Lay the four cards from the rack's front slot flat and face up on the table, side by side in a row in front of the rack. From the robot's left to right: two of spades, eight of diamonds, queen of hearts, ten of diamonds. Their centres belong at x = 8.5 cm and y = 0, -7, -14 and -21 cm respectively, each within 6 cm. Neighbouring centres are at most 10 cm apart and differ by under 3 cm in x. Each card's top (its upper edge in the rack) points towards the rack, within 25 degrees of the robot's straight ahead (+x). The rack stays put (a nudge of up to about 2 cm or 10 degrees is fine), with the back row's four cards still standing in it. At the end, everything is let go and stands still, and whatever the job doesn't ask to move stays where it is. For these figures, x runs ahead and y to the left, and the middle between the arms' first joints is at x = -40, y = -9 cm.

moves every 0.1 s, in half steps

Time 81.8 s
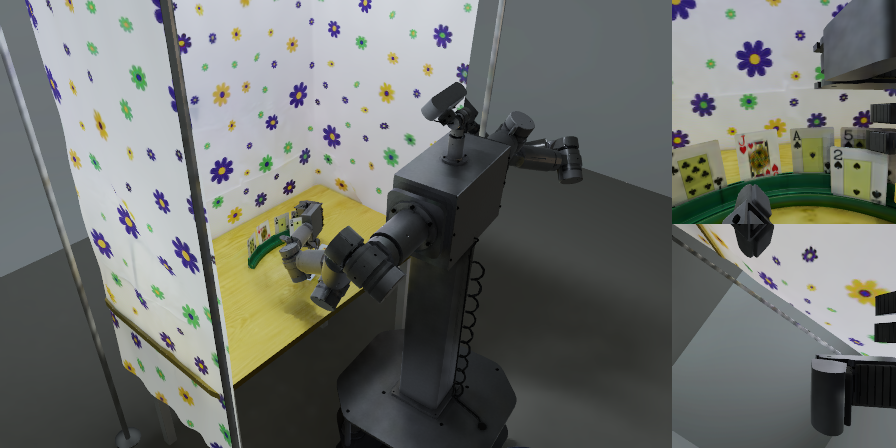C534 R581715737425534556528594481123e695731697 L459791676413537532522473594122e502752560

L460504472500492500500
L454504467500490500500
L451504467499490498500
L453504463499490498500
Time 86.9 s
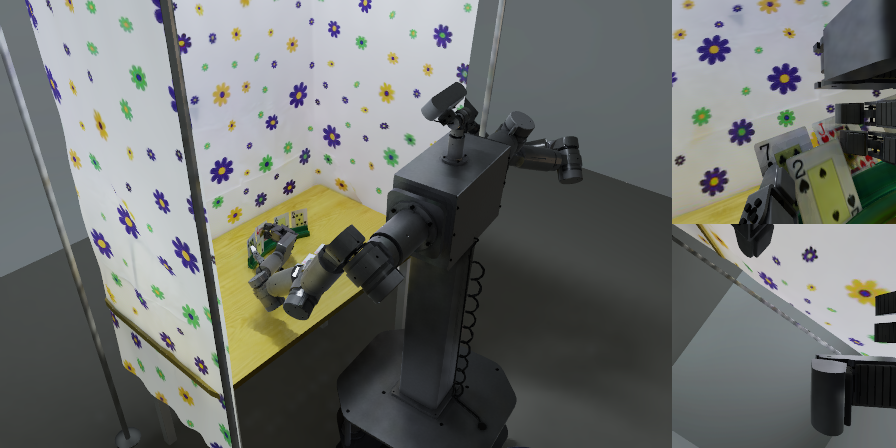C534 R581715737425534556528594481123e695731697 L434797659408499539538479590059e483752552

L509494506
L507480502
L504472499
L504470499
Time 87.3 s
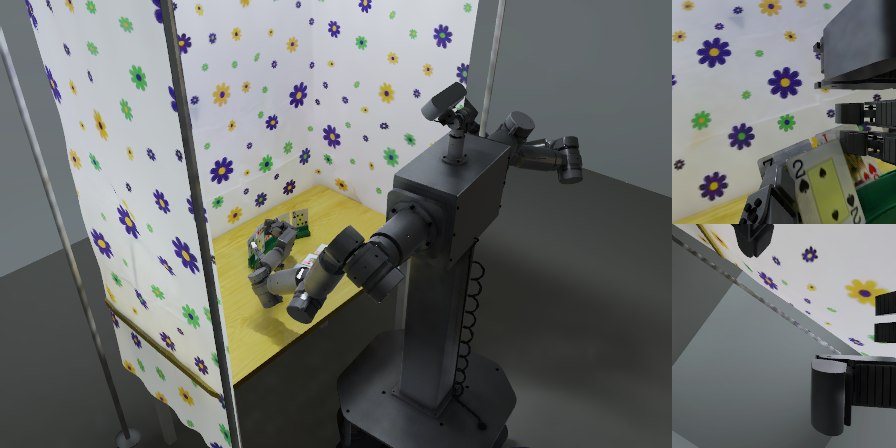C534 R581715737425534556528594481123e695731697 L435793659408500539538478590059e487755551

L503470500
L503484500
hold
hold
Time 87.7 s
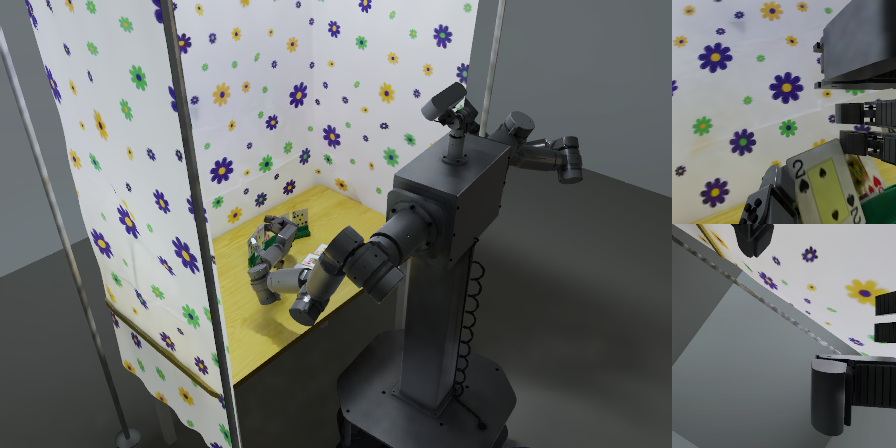C534 R581715737425534556528594481123e695731697 L435790659408500539538478590059e489757550

hold
hold
L505500494498500497500
L511502487495500494500
L520506476493502488500
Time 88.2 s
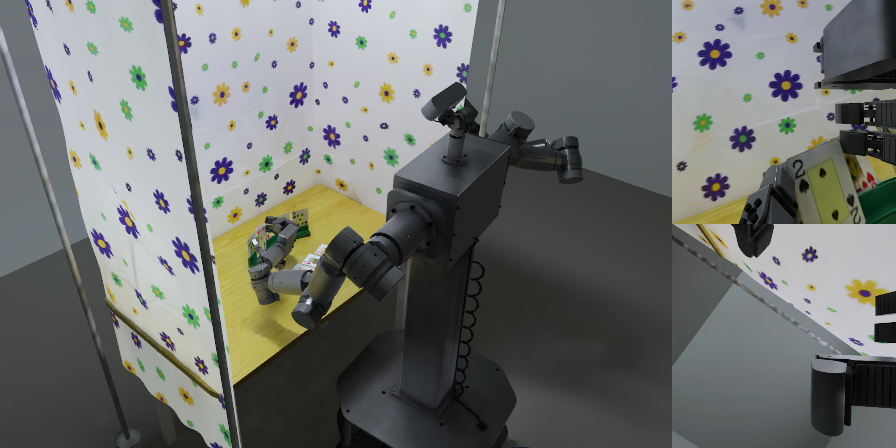C534 R581715737425534556528594481123e695731697 L436790658408503539538479590059e490758549

L527510466491502481500
L541510455488500477500
L551510448484502472500
L561512438482502466500
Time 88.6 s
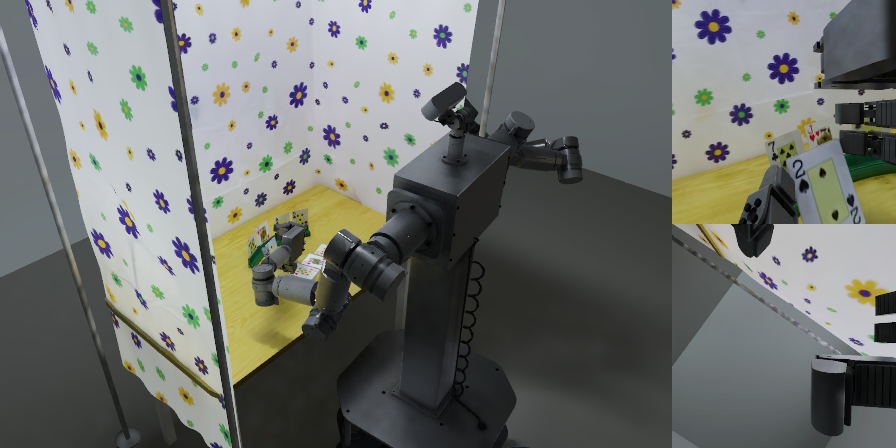C534 R581715737425534556528594481123e695731697 L446792647412529538533480592059e498766542

L565514430481500460500
L570512427481502457500
L573512427480502455500
L563512437483502463500
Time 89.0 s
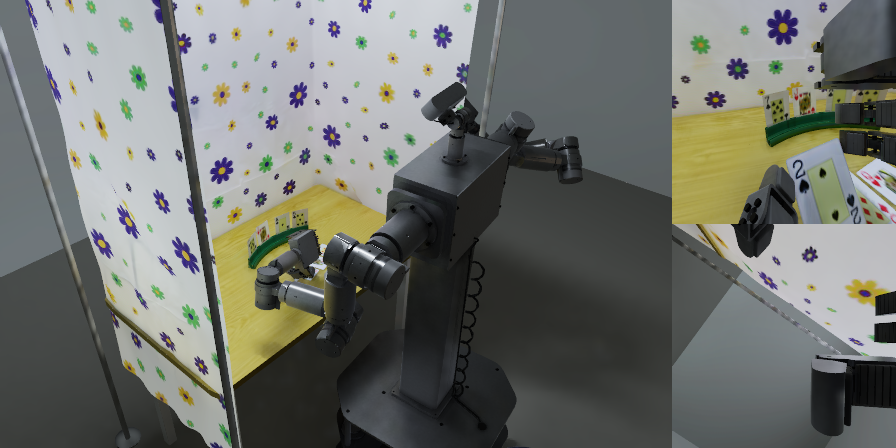C534 R581715737425534556528594481123e695731697 L462795632428562532528485595059e505771536

L553512447486502468500
L514526475491502481500
L478540504496500495500
L465538513
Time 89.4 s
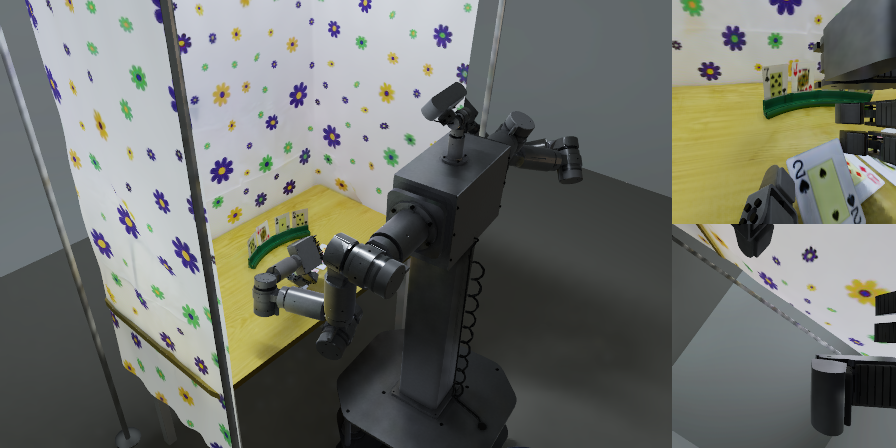C534 R581715737425534556528594481123e695731697 L463801628436572529527486595059e504771535

L465532516
L463528517
L464526519
L473518514
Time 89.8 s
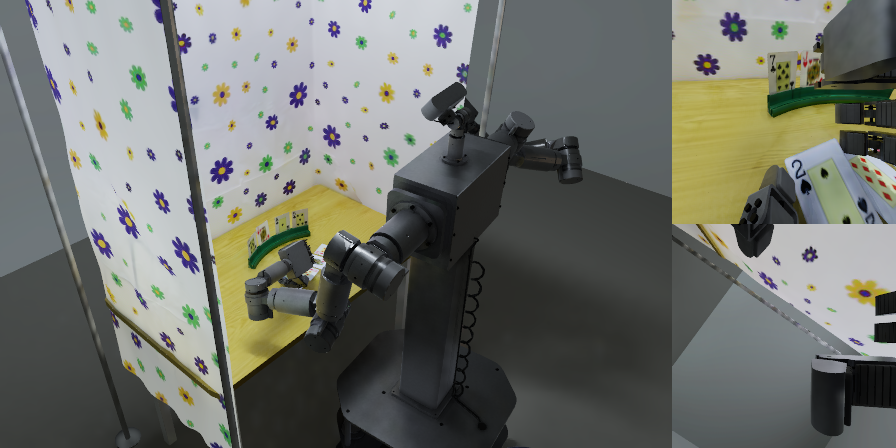C534 R581715737425534556528594481123e695731697 L456807632436572528527486595059e497768538

L481512509
L490506503500500500523
L496502501500500500523
L500500500500500500508
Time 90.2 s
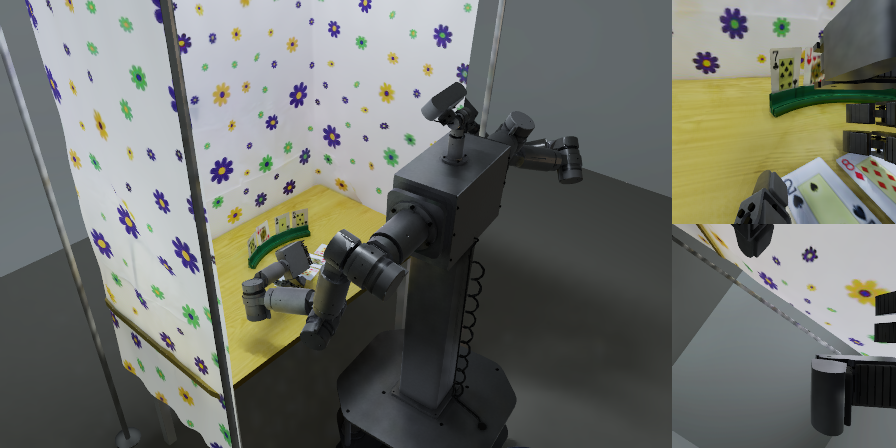C534 R581715737425534556528594481123e695731697 L454809632436572528527486595076e494767538

hold
hold
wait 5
L506492501
L514482502500502497500
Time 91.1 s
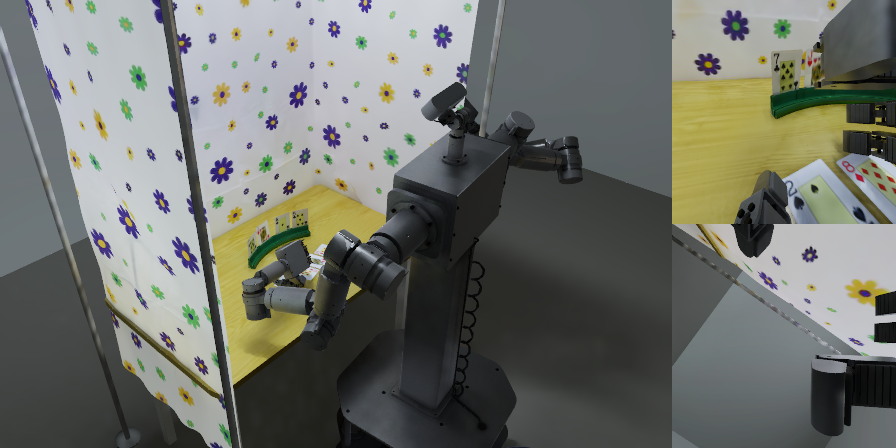C534 R581715737425534556528594481123e695731697 L454807632436572528527487595077e495768538

L515466497
L510452493
L524456472501500502510
L542462452501500502510
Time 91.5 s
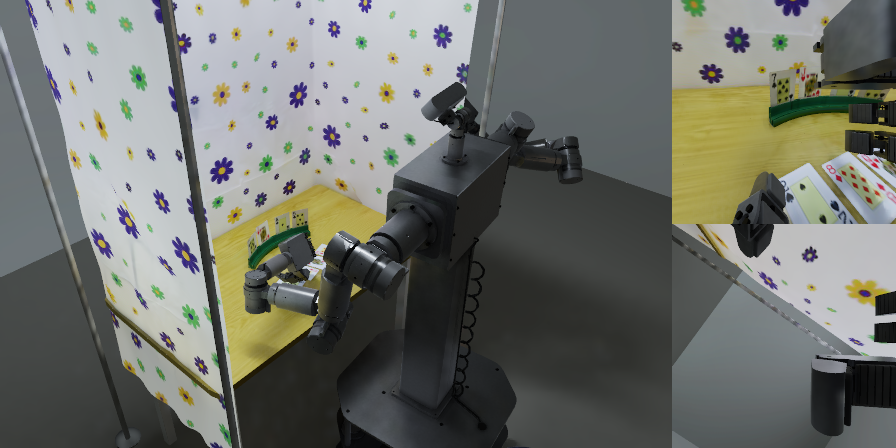C534 R581715737425534556528594481123e695731697 L459798628437572529527486595083e500770536

L555470443499500498513
L557472439500500500510
L547480449500500500510
L538484457500500500507
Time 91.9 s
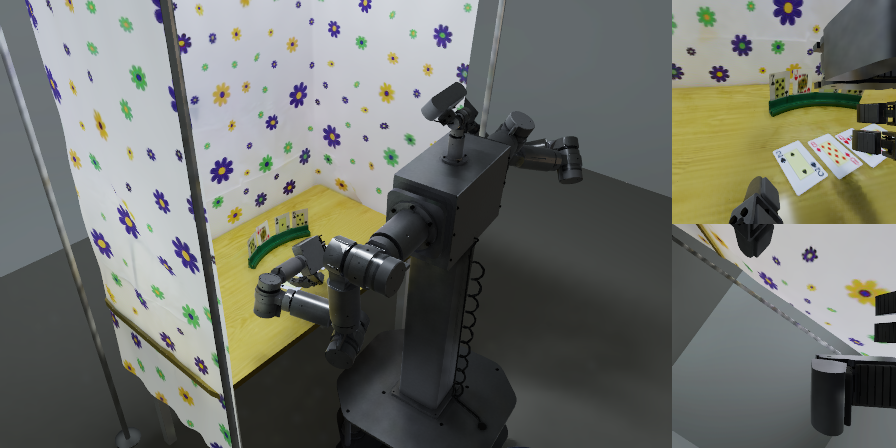C534 R581715737425534556528594481123e695731697 L470792616437572528527486595098e510775529

L524488472501500502506
L517494483
L509496491
hold
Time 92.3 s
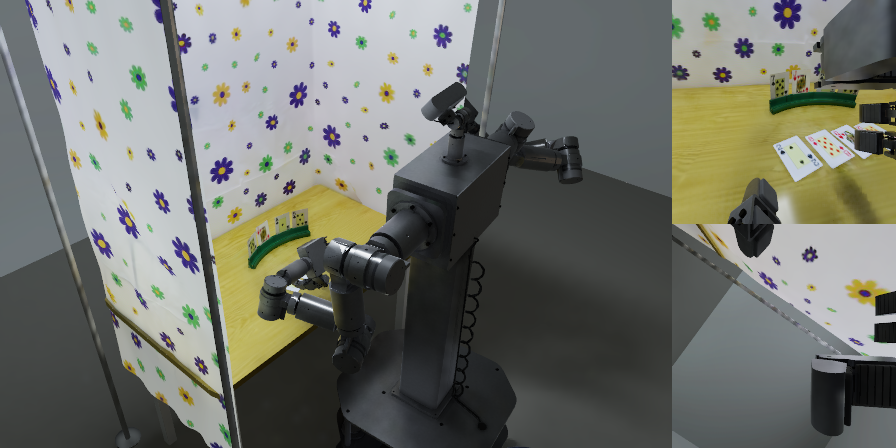C534 R581715737425534556528594481123e695731697 L473791613437572528527486595102e513776526

hold
hold
hold
hold
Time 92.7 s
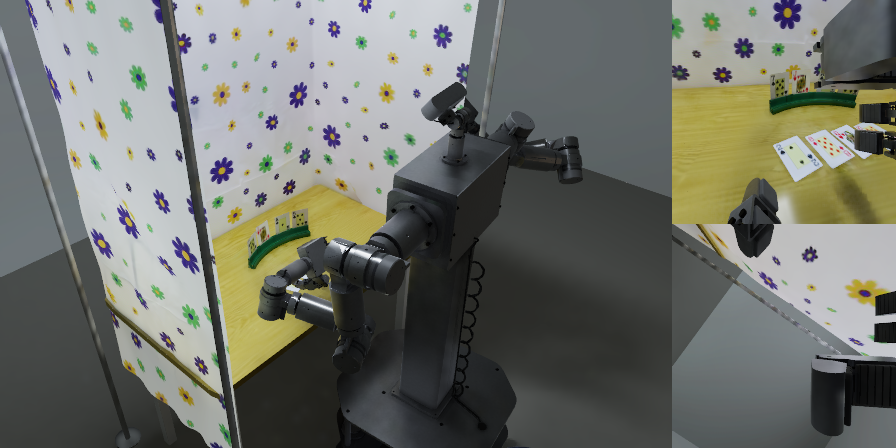C534 R581715737425534556528594481123e695731697 L473791613437572528527486595102e513776526

hold
hold
hold
hold
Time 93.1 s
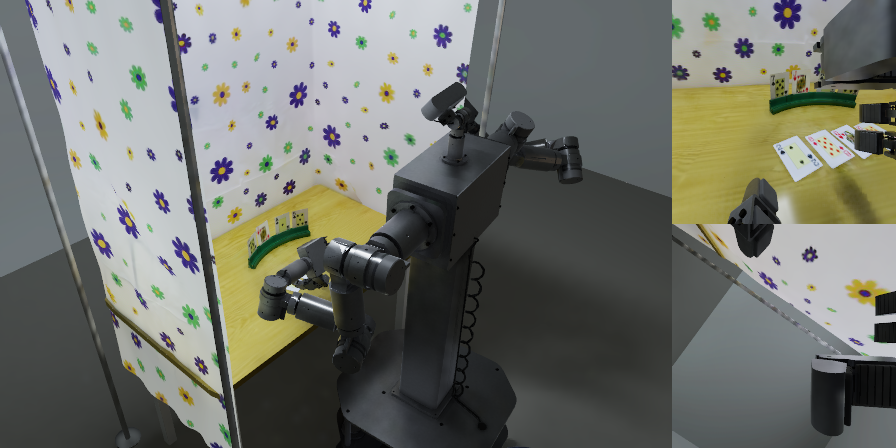C534 R581715737425534556528594481123e695731697 L473791613437572528527486595102e513776526

hold
hold
hold
hold
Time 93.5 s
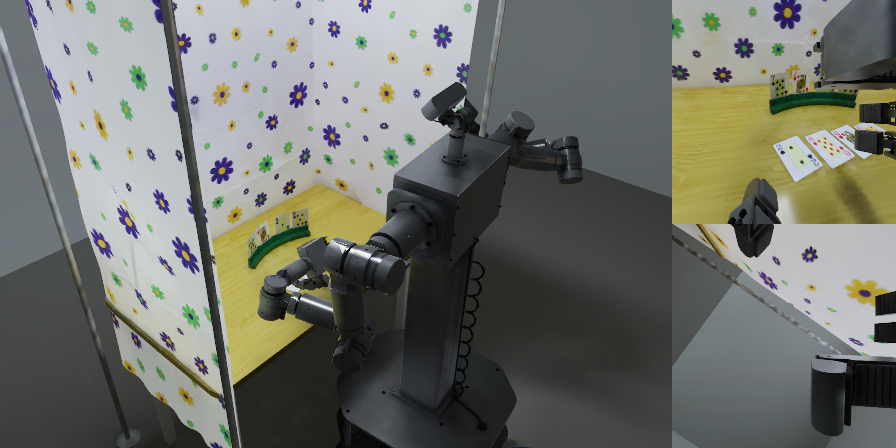C534 R581715737425534556528594481123e695731697 L473791613437572528527486595102e513776526

done
